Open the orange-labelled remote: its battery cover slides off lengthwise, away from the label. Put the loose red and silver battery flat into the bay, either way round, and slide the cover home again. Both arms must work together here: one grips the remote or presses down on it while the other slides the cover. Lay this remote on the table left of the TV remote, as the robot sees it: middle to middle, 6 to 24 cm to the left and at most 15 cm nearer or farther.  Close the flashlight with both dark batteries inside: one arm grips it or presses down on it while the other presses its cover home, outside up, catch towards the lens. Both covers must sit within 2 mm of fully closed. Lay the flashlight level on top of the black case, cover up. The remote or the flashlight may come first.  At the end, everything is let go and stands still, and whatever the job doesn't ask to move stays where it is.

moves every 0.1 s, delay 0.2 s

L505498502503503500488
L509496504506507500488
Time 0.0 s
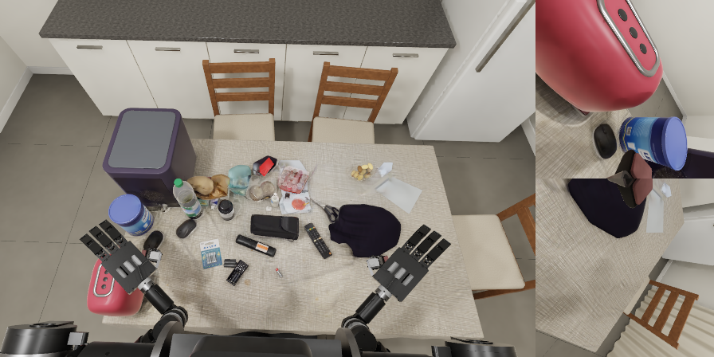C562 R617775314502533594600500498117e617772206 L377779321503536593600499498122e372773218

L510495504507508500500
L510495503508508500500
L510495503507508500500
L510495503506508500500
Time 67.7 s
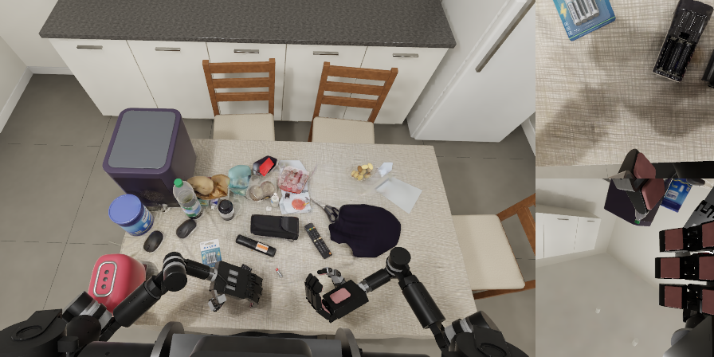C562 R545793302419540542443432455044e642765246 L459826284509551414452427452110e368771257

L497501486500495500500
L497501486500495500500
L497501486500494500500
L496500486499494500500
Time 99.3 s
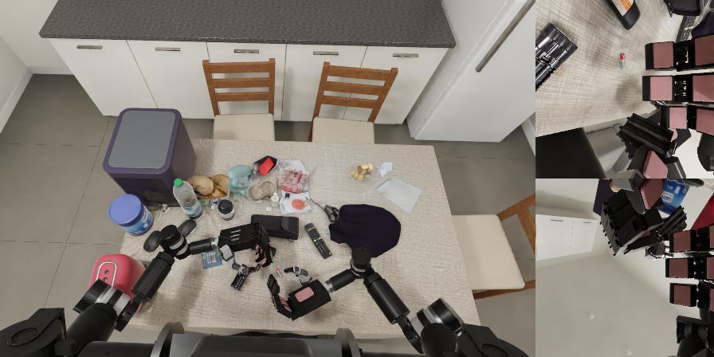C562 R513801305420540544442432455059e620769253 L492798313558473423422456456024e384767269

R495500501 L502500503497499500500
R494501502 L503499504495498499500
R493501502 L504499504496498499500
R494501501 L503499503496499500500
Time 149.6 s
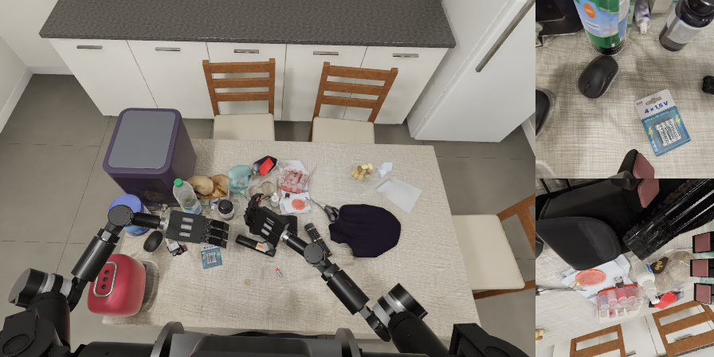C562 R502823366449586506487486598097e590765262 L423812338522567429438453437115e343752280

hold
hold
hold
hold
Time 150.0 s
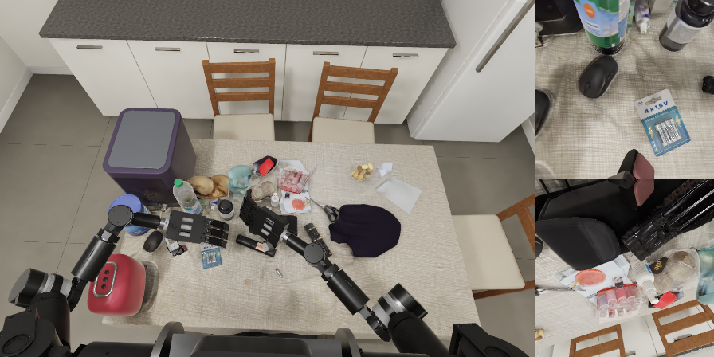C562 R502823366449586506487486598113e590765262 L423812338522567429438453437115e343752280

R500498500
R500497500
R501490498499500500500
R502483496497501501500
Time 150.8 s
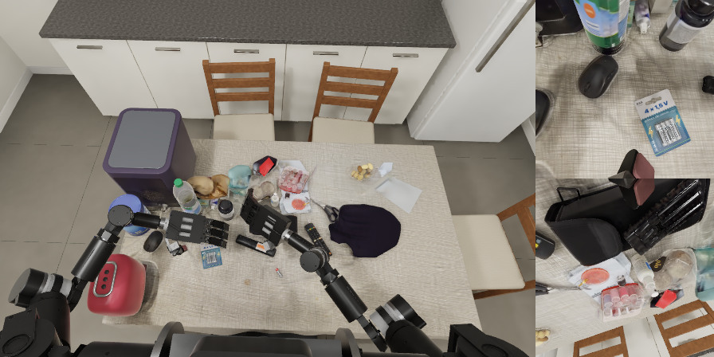C562 R503815362446584501489492599113e586767254 L423812338522567429438453437115e343752280

R502497487496502502500
R502497487496502502500
R502497487495502502500
R502497489496502502500
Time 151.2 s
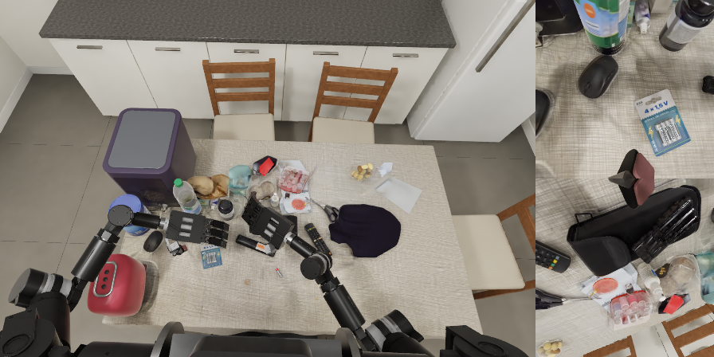C562 R504813357443582497493498600113e581768245 L423812338522567429438453437115e343752280

R501499489497502502500e502502491
R502500487496502502500e502502490
R503500487496502502500
R502500487496502502500
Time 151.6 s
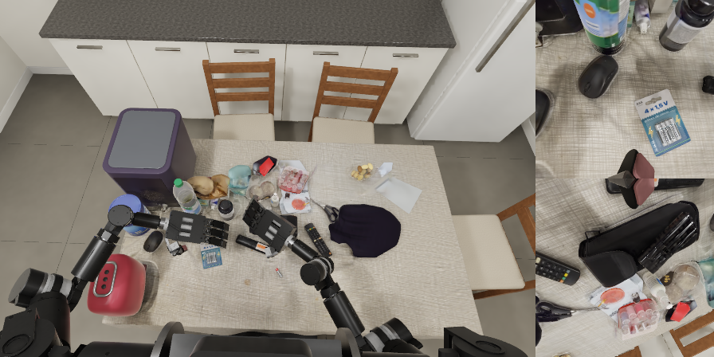C562 R504812350439579494497506600112e579769239 L423812338522567429438453437115e343752280

R502501486496502502500
R502500487495502502500
R501500490496501502500
R501500490497502502500e505502493
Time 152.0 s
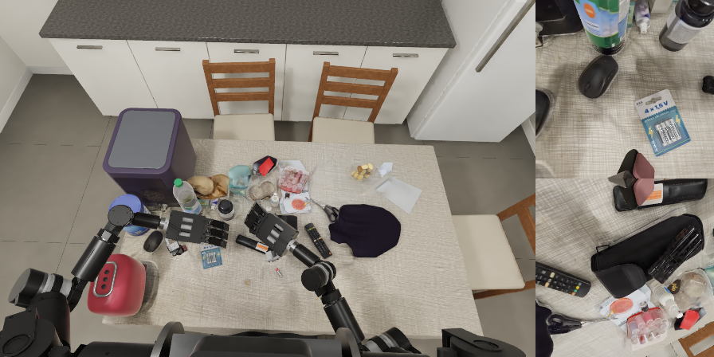C562 R505812344437577490500512599112e577769234 L423812338522567429438453437115e343752280

R502501487496502502500e504502491
R503501487496502501500
R502500487496502502500
R501500486496502503500e503501490
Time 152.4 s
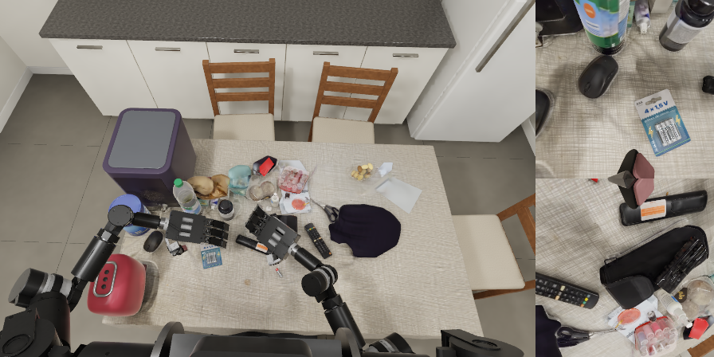C562 R506812339434574488502518598112e577769230 L423812338522567429438453437115e343752280

R502500487495502502500
R502500490497501501500
R502500490497502502500
R502501487496502502500
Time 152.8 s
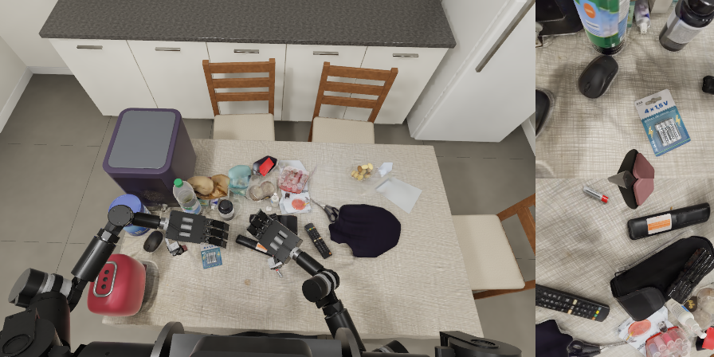C562 R506812334431571485504525597112e576769225 L423812338522567429438453437115e343752280

R502500487496502502500e504501491
R502500487495502502500e505502492
R503501487496502502500
R502500487496502502500
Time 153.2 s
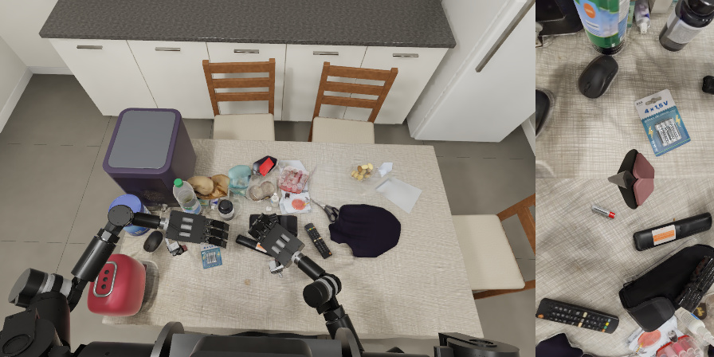C562 R507812328428567483506531595112e576769221 L423812338522567429438453437115e343752280

R501500489497501502500
R502501490497502502500
R503502487496502502500
R502501486496502502500e503500491
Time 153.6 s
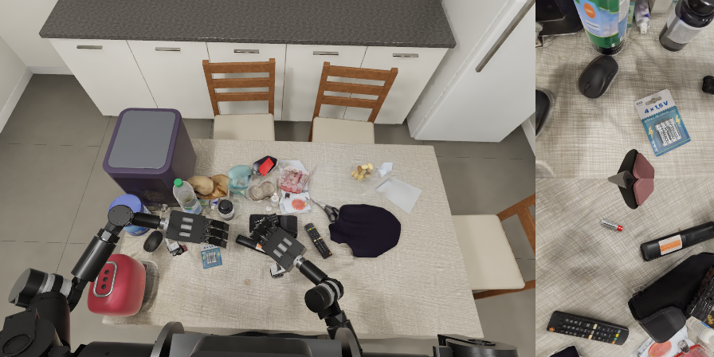C562 R508812323425564481507536593112e576768216 L423812338522567429438453437115e343752280

R502501487496502502500
R502501487496501501500
R503501487495502502500
R502501488496502502500
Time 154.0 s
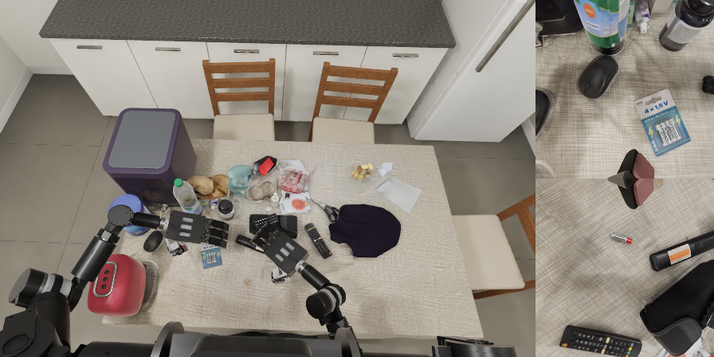C562 R508813317423560479509542590112e576768212 L423812338522567429438453437115e343752280

R502502488497502502500
R502502487496502502500
R502503487496502502500
R502502487497502502500e506500491
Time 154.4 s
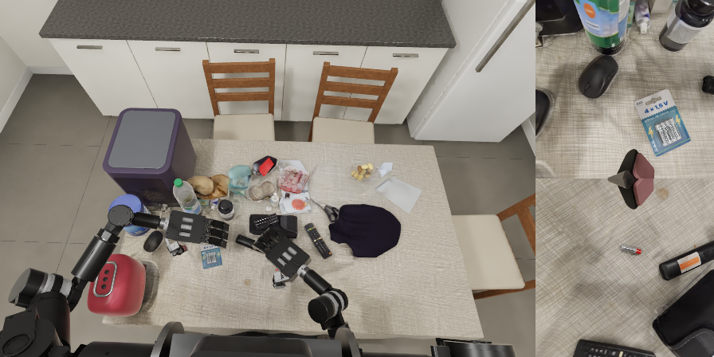C562 R509813311420556478510548587112e575766207 L423812338522567429438453437115e343752280

R503502486496501502500e506500491
R503503487496501501500
R502503487496502502500
R501501491498501501500
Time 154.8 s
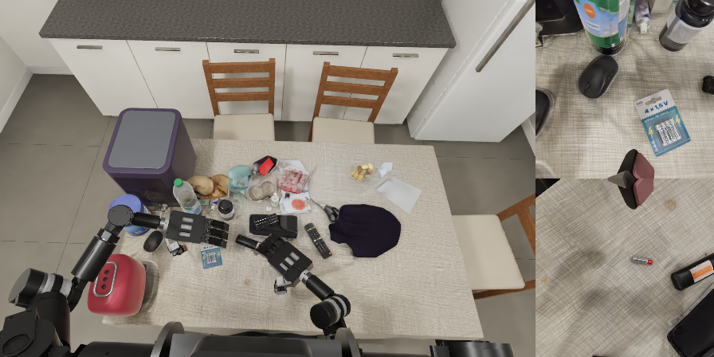C562 R510814306418552477511553584112e576766203 L423812338522567429438453437115e343752280

R502502492498501501500
R502502488496502502500
R503503487496502502500
R502503489497502502500e506500492
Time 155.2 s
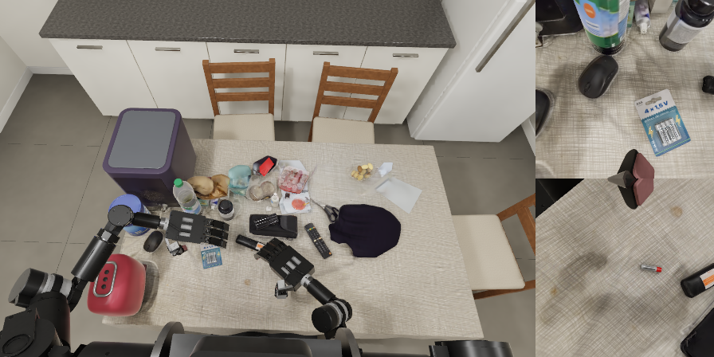C562 R511815301416549477511557581112e575764199 L423812338522567429438453437115e343752280

R502503490497501501500
R502502490498500500500
R502501492498501501500
R502502493498501501500
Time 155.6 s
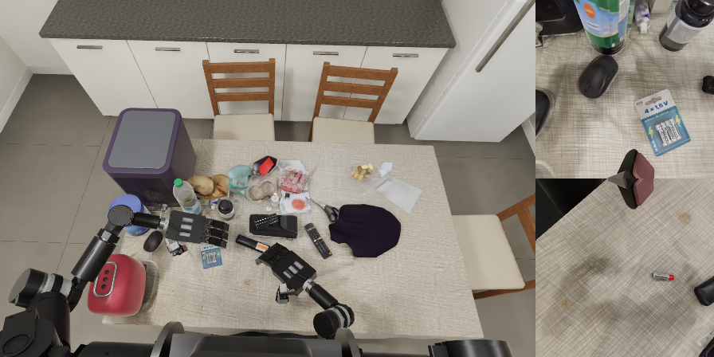C562 R511816296414546476511562578112e576764196 L423812338522567429438453437115e343752280

R501502493498501501500
R501501495
R501501496
R501501496499501501500
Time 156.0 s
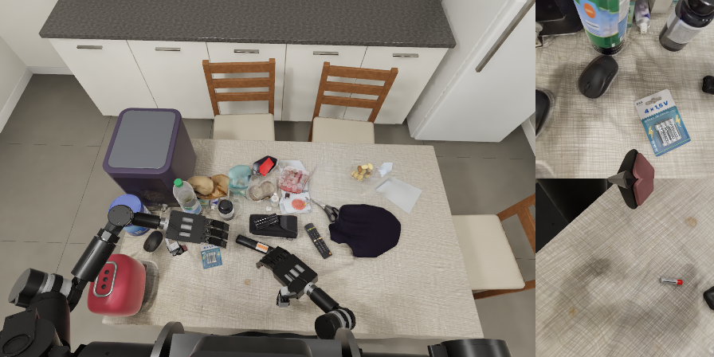C562 R512817293413544476511564576112e577763193 L423812338522567429438453437115e343752280

R501501495
R501501496498501500500
R500501496
R500500497e504501498
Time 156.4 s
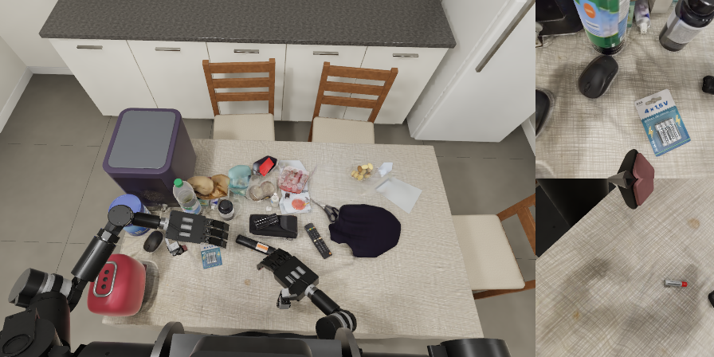C562 R512817291413543477512565575112e577762191 L423812338522567429438453437115e343752280

R501501497499500501500e506502499
R501501497
R501500497
R501501497499501500500
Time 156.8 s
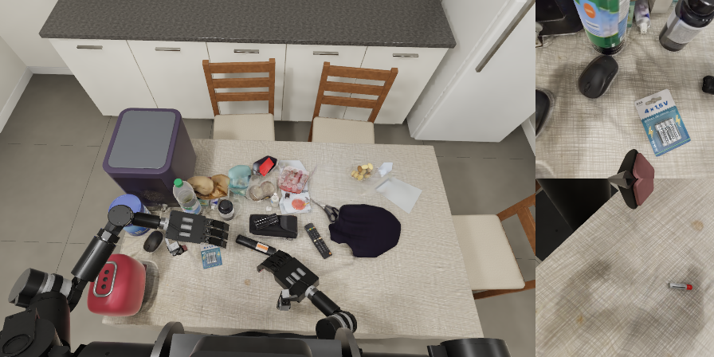C562 R512818290412542476512567574112e577762191 L423812338522567429438453437115e343752280

R500501498
R500500498
R500500498
R500500498499500501500
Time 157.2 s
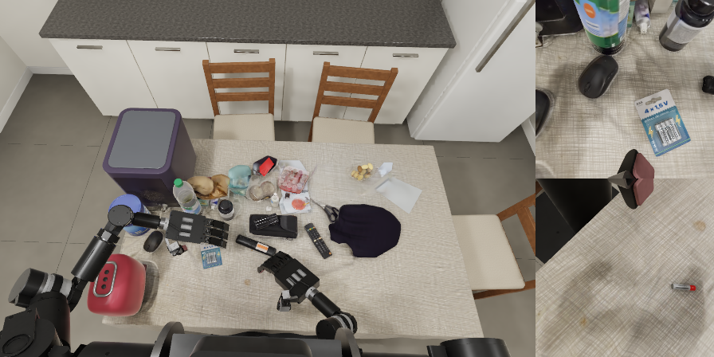C562 R512818288412541477512567573112e577762190 L423812338522567429438453437115e343752280

R501501498
R501501498
R500500498
R500500498499501501500
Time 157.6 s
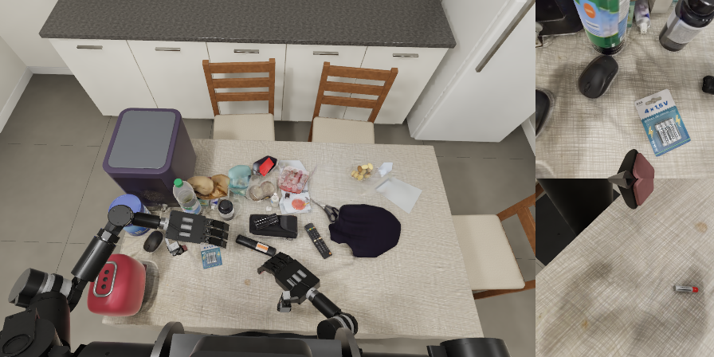C562 R512818288412540476512568572112e578762189 L423812338522567429438453437115e343752280

R501500498
hold
hold
hold
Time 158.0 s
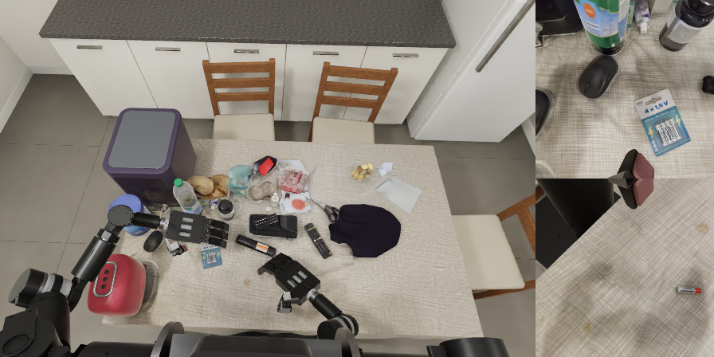C562 R513818287411539477512569572112e578761188 L423812338522567429438453437115e343752280

hold
R500506498
R500512497
R501511497
R501511497500501500500
R501513497
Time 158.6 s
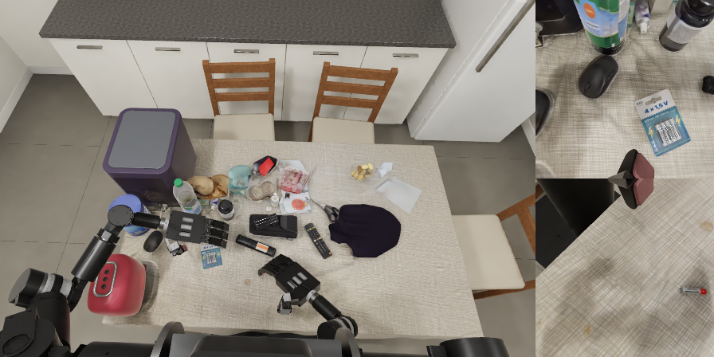C562 R513821286411539477512569572112e579762188 L423812338522567429438453437115e343752280

R500511497
R500509498
R501510499
R503507497
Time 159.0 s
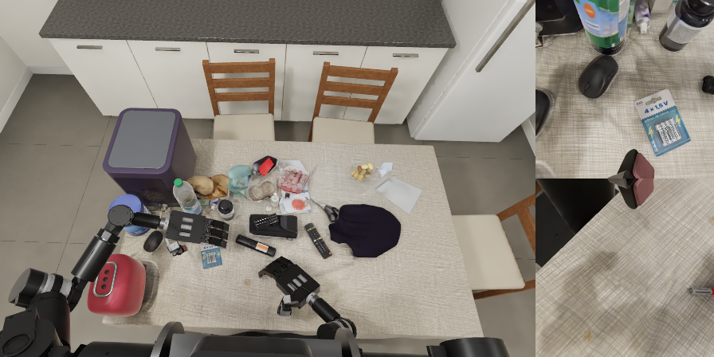C562 R513826285411539478512569572112e582762188 L423812338522567429438453437115e343752280

R504503494
R505501492
R506500490
R506500488
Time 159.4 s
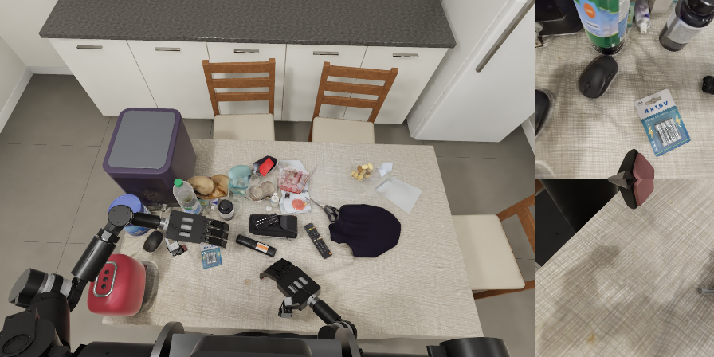C562 R514828283411539478512569572112e584763187 L423812338522567429438453437115e343752280

R506500488
R506501488
R506501487
R506500487
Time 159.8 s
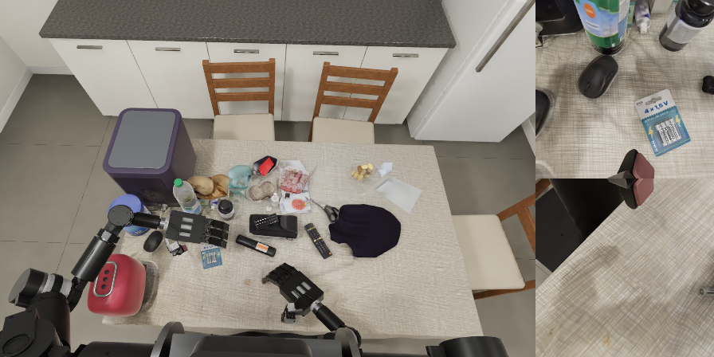C562 R516828279411539478512569572113e587762183 L423812338522567429438453437115e343752280

R506500487
R506501487
R506501488
R504498492
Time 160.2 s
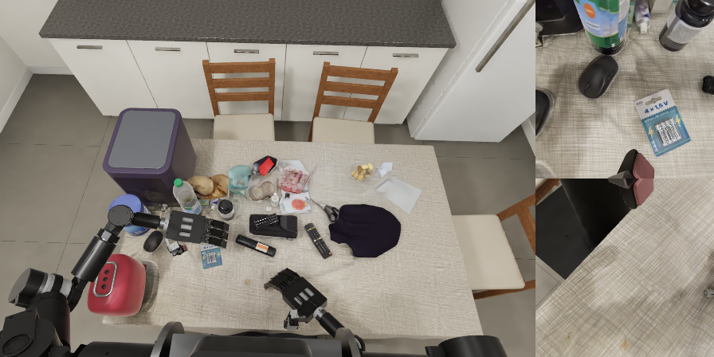C562 R519828273411539478512569572113e591760178 L423812338522567429438453437115e343752280

R502496495
R500492499
R498489502500498500500
R497487504500497500500
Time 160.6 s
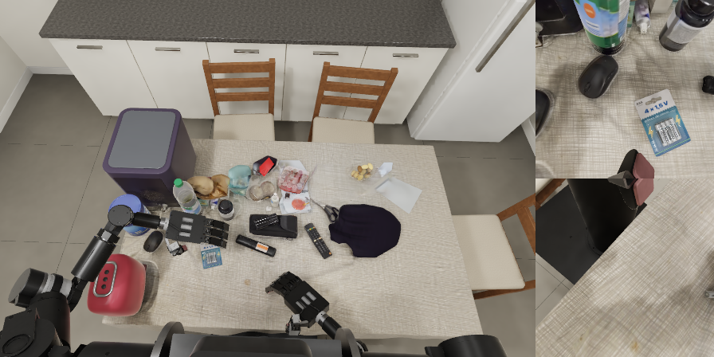C562 R520827270411539478512569572113e593758175 L423812338522567429438453437115e343752280

R499491503
R499494506501496500500 L501500499500499499500
R499493510500493500500 L502500499500498499500
R500491512501493500500 L502501498499498499500
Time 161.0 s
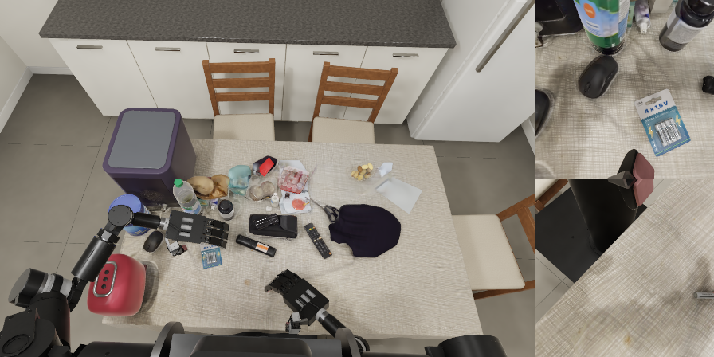C562 R520823271411539475510569572113e591758176 L423812338522567429438453437115e343752280

R500491512501493500500 L503501498499498499500
R500492511500493500500 L503500498500498500500
R501495513501494500500 L504500497500497499500
R501499514501495500500 L505501496499495498500
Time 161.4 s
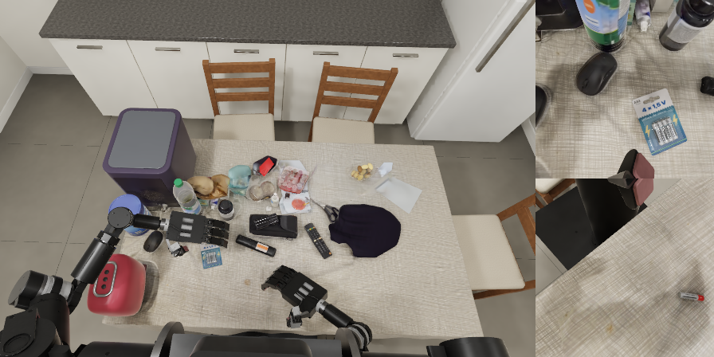C562 R519819275415539464501569573112e595765186 L424812338525566429440453435115e342753278

R501500514501495500500 L506502495499495498500
R502500515501494500500 L506501495500495499500
R502500515500494500500 L506501495500495499500
R502500515500494500500 L506502495499495498500
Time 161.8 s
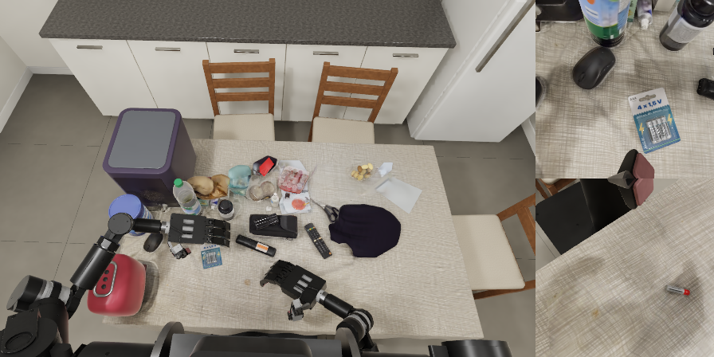C562 R520818281418539458495568573113e599769196 L427812336531565431443454432115e342754274

R501500512501495500500 L505501495499496499500
R502499512501496500500 L505501495500496499500
R502499513500495500500 L506501495500495498500
R501500515501494500500 L506502495499495498500
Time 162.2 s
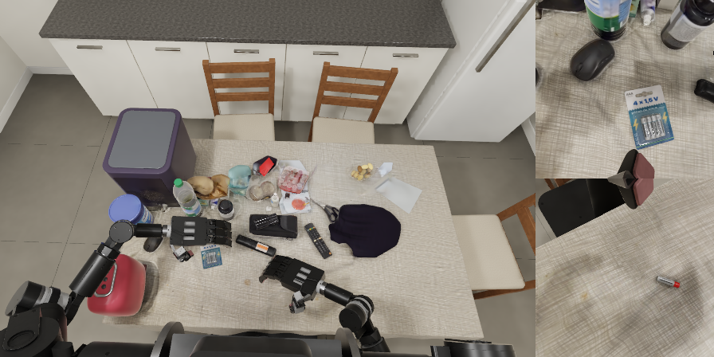C562 R521818287422539451488568573113e603772207 L429812334537564432448454428115e341756270

R501500515501494500500 L506501495499495499500
R502500514500495500500 L507501495499495499500
R502500515500495500500 L507502495499495498500
R501500513500495500500 L506501495500495498500
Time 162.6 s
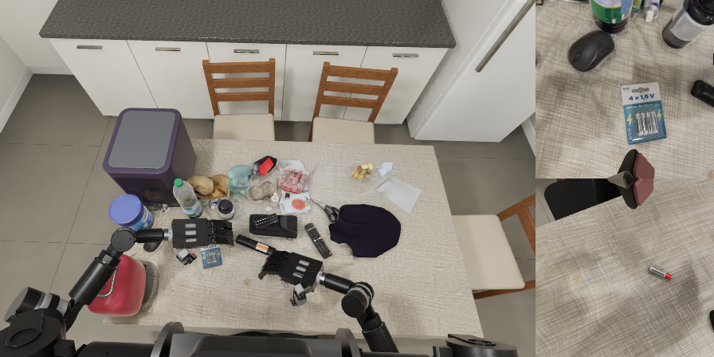C562 R522818292427539445482567572113e606774218 L432813332544562435453454425115e340758265

R501500512501495500500 L505501495500495499500
R502500513501495500500 L506501495499495499500
R502499514500495500500 L507501495499495498500
R501499515500494500500e507498528 L507501494499495498500
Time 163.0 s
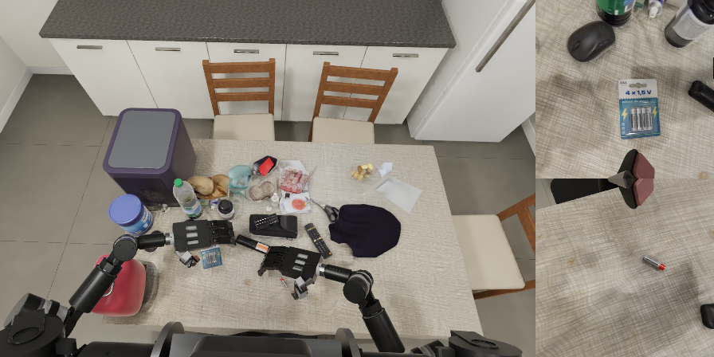C562 R522818298431540439476567570113e608774228 L434813330550560438458455422115e340760260

R501500515500494501500e507497528 L506501494499495498500
R502500514501495500500 L506501495500495498500
R502500512501496500500 L506501496500496499500
R501500512500495500500 L508502495499495499500
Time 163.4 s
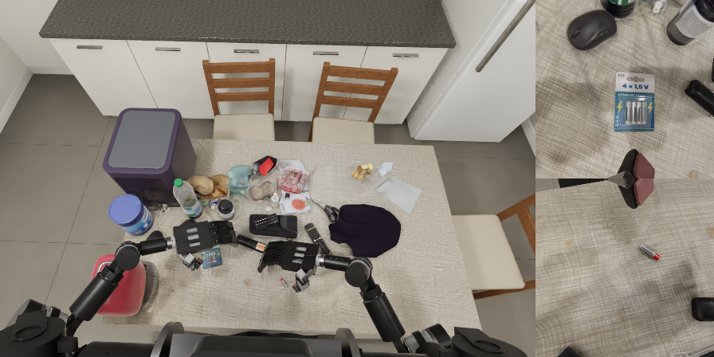C562 R523818304437539433470567568113e611773240 L437814328556558441463455419115e341762255

R501500514500494500500 L510503494499493498500
R501499515500495500500 L510504492499493498500
R501499514500495500500 L510503492499494498500
R501499514501494500500 L511503493499494498500
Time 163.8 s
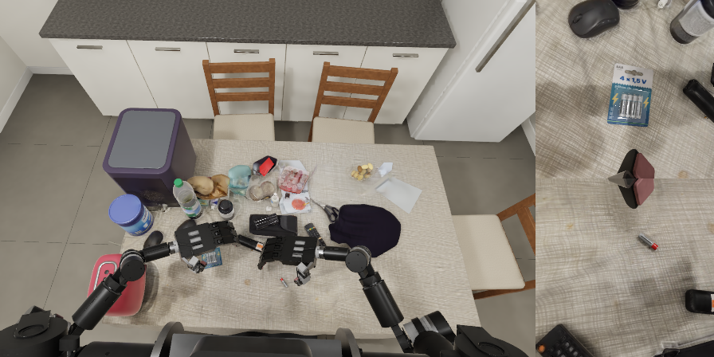C562 R524818310442540429464566566113e611771249 L441815325563556446469454417115e343764250

R501499508500497500500 L506502496500496499500
L507503497500497499500
L510505497499496498500
L511506495499495498500
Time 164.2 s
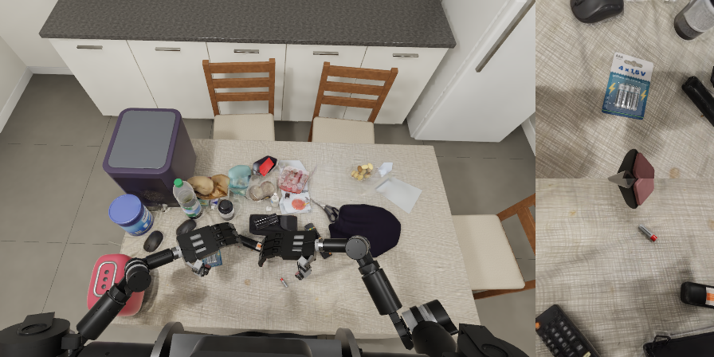C562 R525818314447540425461566564113e610769256 L444816323568554450475454415115e347767244

L512507495499495499500
L512507495500496499500
L510505496500496498500e509504490
L509505496499496498500
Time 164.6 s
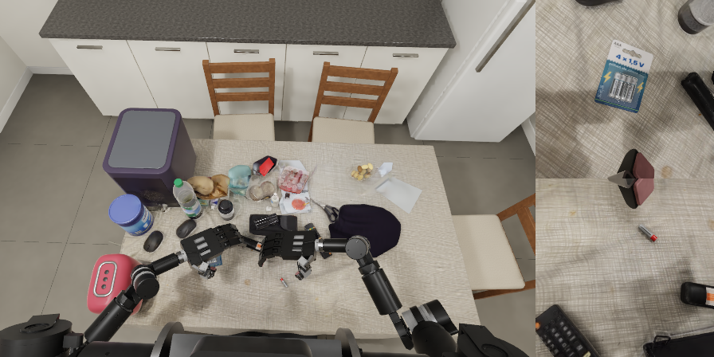C562 R525818314447540425461566564113e610769256 L448819322571553454479453414115e352769239

L508505497499497499500
L505502498
L505502498500498499500
L506503498500497499500
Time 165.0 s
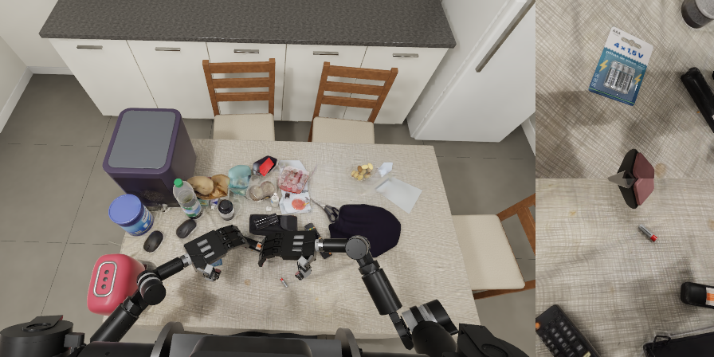C562 R525818314447540425460566564113e610769256 L452821320575551457483453413115e356771235

L506503498500497499500
L505503498
L504503498499498500500
L504502499
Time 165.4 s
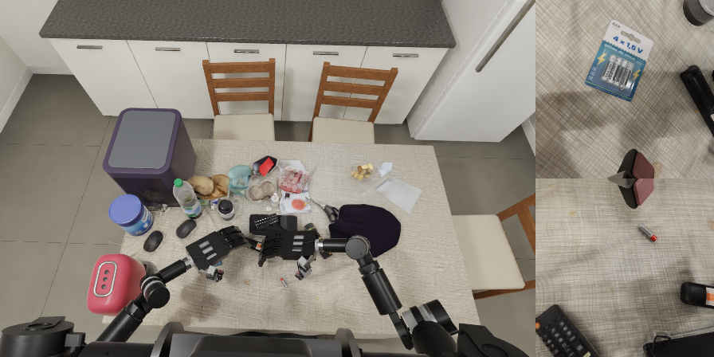C562 R525818314447540425460566564113e610769256 L455822319577550460485453413115e360772232

L504502499500498499500
L503502499
L503501498
L503501499500499499500
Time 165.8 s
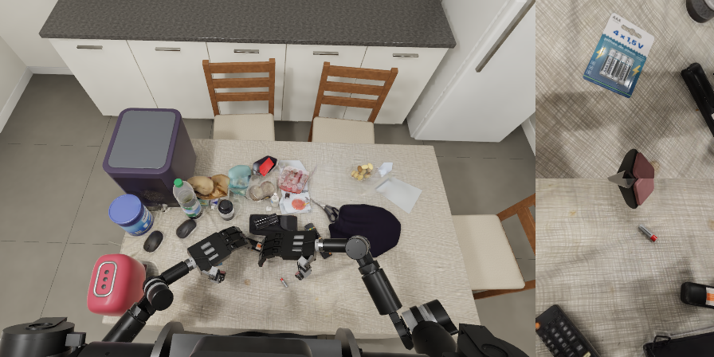C562 R525818314447540425460566564113e610769256 L457823319578549462488453413115e363772230

L503501499
L502501499500499500500
L502501499
L502501499500499499500
